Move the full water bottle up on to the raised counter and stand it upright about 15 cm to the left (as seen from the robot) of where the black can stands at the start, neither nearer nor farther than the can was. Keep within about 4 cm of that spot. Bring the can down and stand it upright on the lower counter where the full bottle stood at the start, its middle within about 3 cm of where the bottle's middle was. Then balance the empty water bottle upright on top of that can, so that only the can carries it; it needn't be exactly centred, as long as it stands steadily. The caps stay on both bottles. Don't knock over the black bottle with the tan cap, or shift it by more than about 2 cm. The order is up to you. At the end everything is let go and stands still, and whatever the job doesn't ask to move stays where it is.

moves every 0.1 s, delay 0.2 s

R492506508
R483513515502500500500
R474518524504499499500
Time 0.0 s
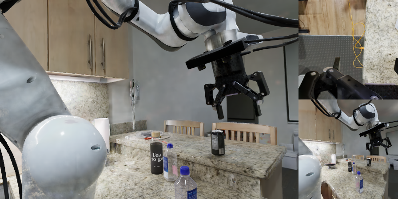C499 R556513359516599497432513572087e439440306

R467520530506499498500
R465518529507499498500
R462516528508499498500
R461515528509499497500
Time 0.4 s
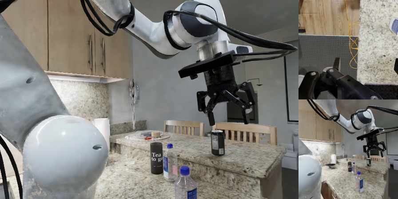C499 R551519365515599498431512571087e438440305

R463514526509500497500
R462516527509500497500
R462517528509500497500
R464517527508499497500
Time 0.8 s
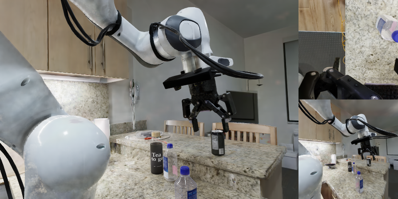C499 R541525373516599504430508571087e433443301

R466521526508499498500
R470522525508499498500
R474522522508500498500
R479517517506500498500
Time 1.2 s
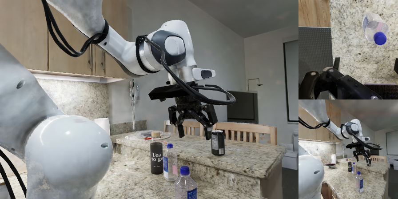C499 R532531381517598511429505570087e430445297

R484515513505501498500
R488513511505501499500
R491512510504501499500
R493510508504501499500
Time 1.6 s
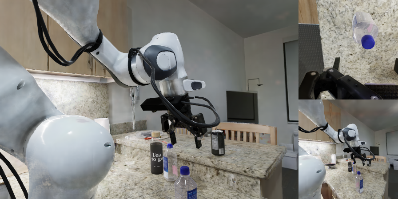C499 R526537386518597515428503569087e430446296

R494509508503501499500
R495508508
R495508508
R496508508502501500500
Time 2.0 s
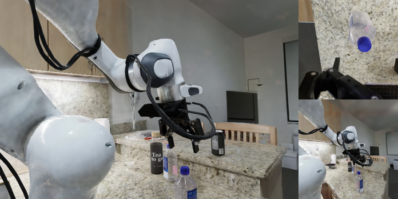C499 R525541387519597517428502569087e431446295

R496508508
R497505507
R497503506
R498501505
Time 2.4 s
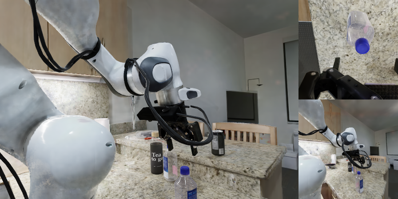C499 R524543388519597518428502569087e431445296

R498500504
R498500504
R498500504
R498500504
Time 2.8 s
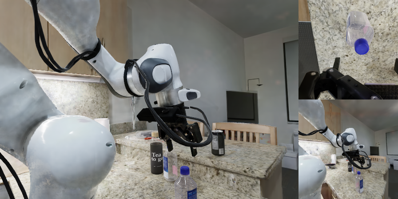C499 R524543389519597518428502569087e431445296

R499501502
hold
hold
hold
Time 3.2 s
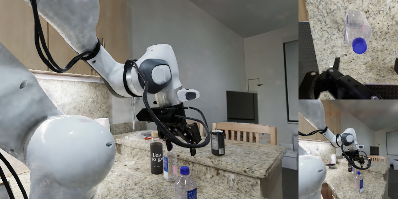C499 R523543390519596519428501570087e431445296

hold
hold
R502510499501499500487
R503519498501499500487
R503525497500499500490
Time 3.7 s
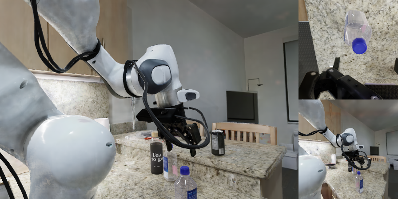C499 R523544390519596519429501570086e432445297

R503526495
R504522495
R505517495
R505512496
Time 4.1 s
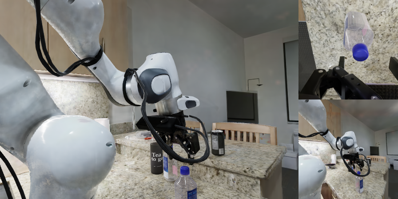C499 R523550390520596519429501570074e434443299

R506510496500499500480
R506509497500499500480
R506510497500499500482
R506510498500499500493
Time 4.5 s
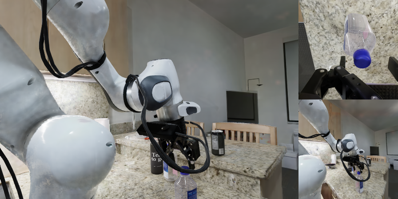C499 R524554390519596519429500570066e436442301

R505508498
R505505497
R504502497
R504500497
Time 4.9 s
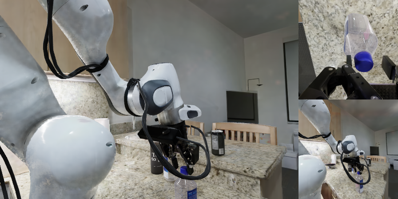C499 R524557390520596519429500571054e438441303

R504499497
R504499497
R503499497
R503499498
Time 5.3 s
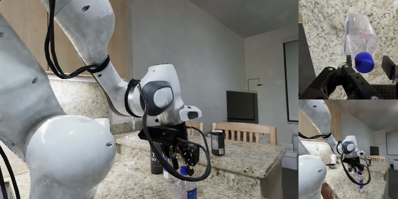C499 R524557390519596519429500571054e439440304

R502499498
hold
hold
hold
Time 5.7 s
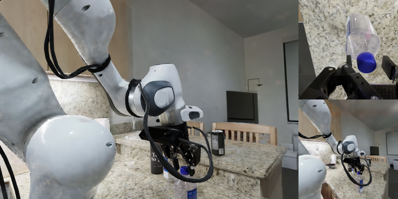C499 R525557389519596520429500570054e439440304

hold
R501499500499500500460
R501499500499500500460
R501499499499500500460
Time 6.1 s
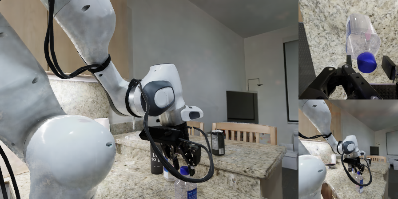C499 R525557389519596520428500570052e439440304

R500500499499500500460
R500501499499500500469
R499501499499500500469
R499501499499500500469
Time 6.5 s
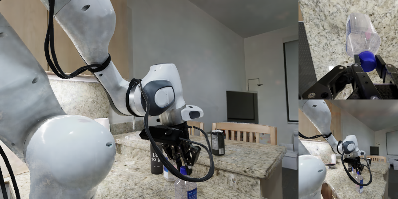C499 R525557389519596520428500570030e439440304

R499501499
R499501499
R500501499
hold
R500491499
R500481499
R503465508
R508449518502499499490
R516438537503499498490
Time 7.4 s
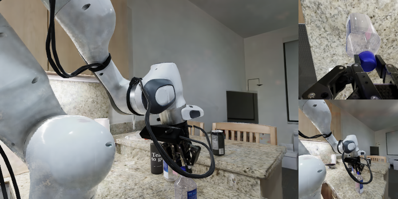C499 R525556388518597517428501569030e439440304

R521435552504498498490
R520444557504498499490
R517455559503499500490
R516465558503499501490
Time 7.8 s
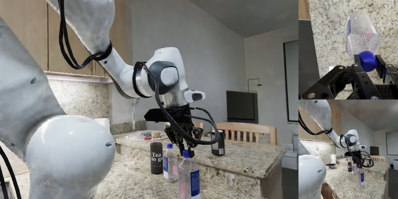C499 R530542395519597517427503568030e439440304

R511476547503500502490
R511477547503500502490
R510475549503500502490
R511471554503499502490
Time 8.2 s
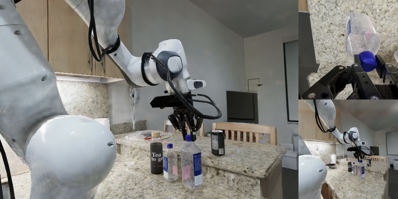C499 R534534407520596517425504566030e445438310

R508473547504499502490
R508473549504499502490
R509473550504500502490
R509471555504499502490
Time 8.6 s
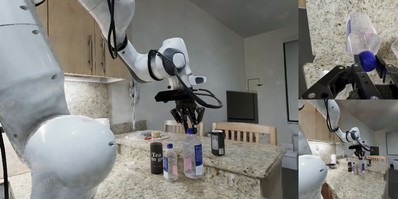C499 R538529417519597517424504565030e450436317

R506475548504500502490
R506475550504500502490
R507475552504499502490
R508472556504499502490
